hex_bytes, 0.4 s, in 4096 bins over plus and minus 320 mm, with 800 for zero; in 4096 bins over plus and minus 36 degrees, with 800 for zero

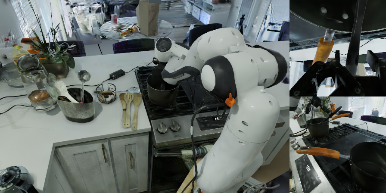R 124 563 1006, 13 69 71, -98 0 17, 49. Camera 758, 0 63 78, 100 0 0

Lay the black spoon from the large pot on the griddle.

7FE7FF8007FD8147FCED2
